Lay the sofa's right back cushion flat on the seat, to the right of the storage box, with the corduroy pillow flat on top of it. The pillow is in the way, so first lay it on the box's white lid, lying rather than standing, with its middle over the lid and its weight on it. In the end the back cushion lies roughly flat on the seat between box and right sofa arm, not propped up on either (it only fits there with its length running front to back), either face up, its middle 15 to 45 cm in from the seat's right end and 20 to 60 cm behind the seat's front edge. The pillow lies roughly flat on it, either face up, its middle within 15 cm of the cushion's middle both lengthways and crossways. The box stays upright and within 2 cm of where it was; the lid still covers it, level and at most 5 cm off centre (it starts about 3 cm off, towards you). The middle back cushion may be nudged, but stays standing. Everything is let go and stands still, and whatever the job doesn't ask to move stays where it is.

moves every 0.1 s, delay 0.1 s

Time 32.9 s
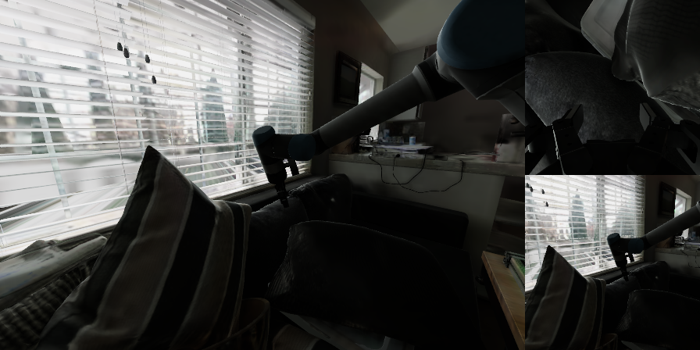C512 R525565432527589538505538408064

R523507606499484503500
R531506612500483503500
R541505623502481503500
R535504599502485502500
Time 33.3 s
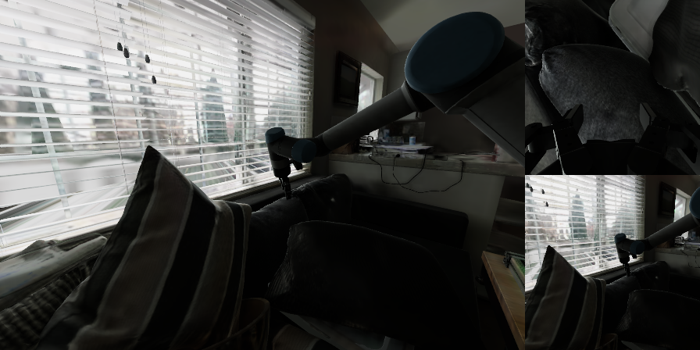C512 R530566458519590539517537408064

R543503603503484501500
R550502605505483500500
R560501613506482499500
R550501590506486499500
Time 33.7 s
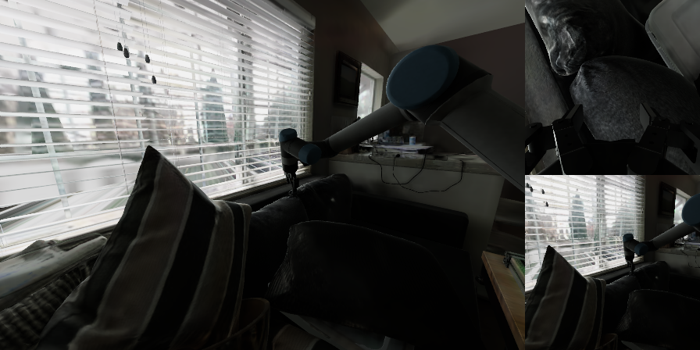C512 R541566484512589544528539413064

R557500591507485497500
R563500590508485496500
R572499594509484495500
R579498595510483494500
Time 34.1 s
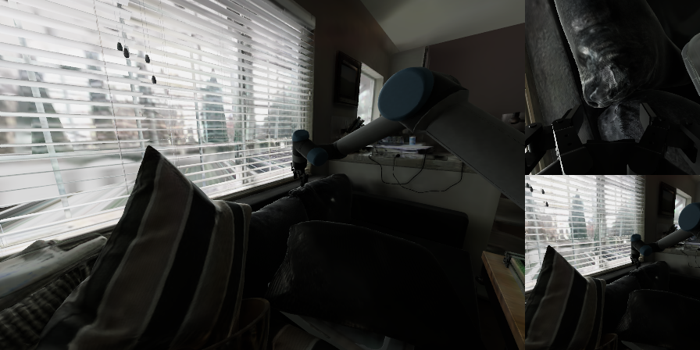C512 R554566506507586550540544419064

R583497592510484493500
R583496585511485492500
R581496577510486492500
R577496568510487492500
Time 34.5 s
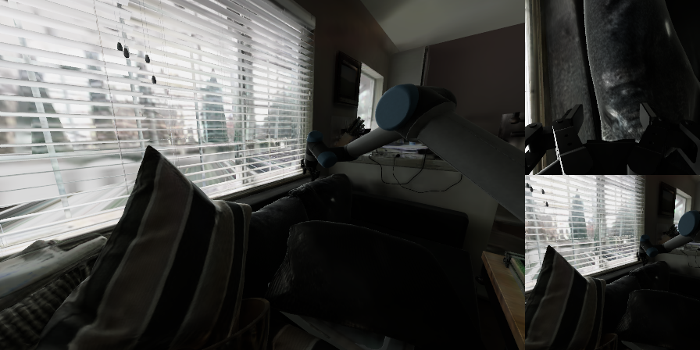C512 R574564528504581558553548430064

R571497559509489492500
R563497549508490492500
R554498540507492493500
R543499531505494494500
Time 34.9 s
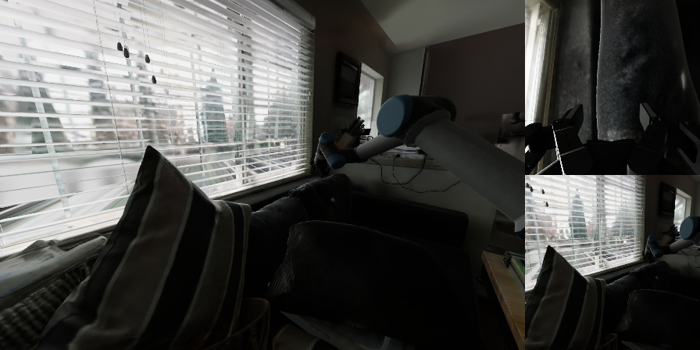C512 R591563543503576565562549439064

R531501522504496496500
R519502514502497497500
R511503509
R505504505
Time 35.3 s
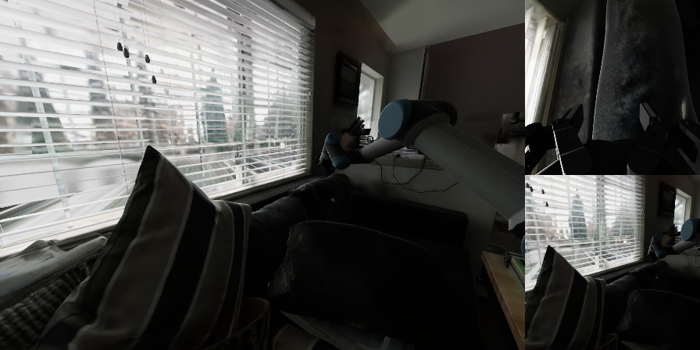C512 R600562549504574568567549443064

R502504503
R501504502
R500504502
R500504502
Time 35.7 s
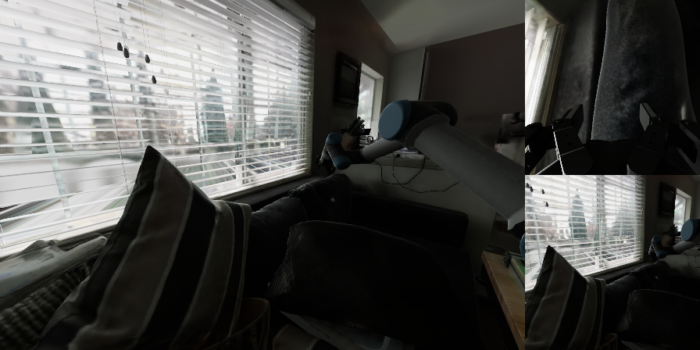C512 R601562549504573568567548444064

R500503501
hold
hold
hold
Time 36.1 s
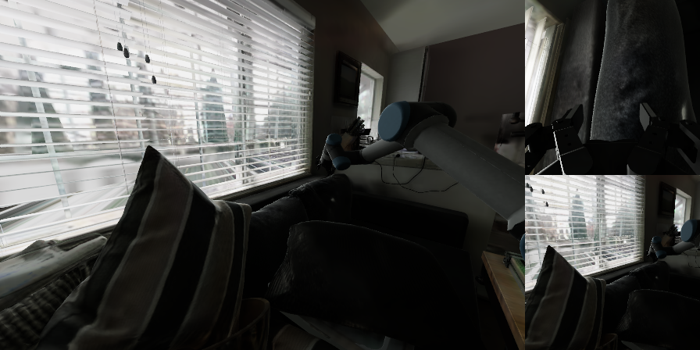C512 R601563550504574568568548444064

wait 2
R500501503
R499507513
R499517526
R499528539
R499539548
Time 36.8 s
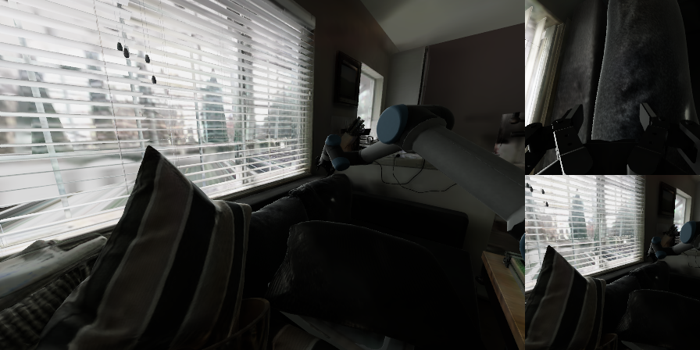C512 R600564553504573568567548444064

R500547551
R501552548
R502552541
R503547532
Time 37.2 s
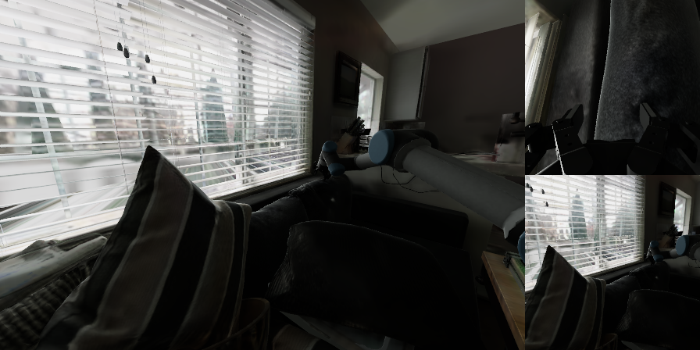C512 R600574565504573568567548444064

R503538522
R502526513
R502516507
R501509503
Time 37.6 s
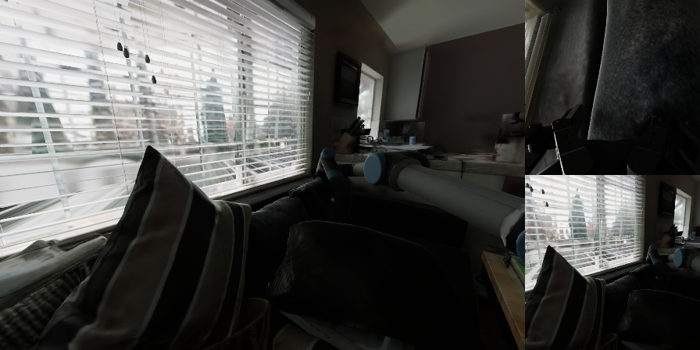C512 R601584571504573568567548444064

R501505501
R500502500
hold
hold
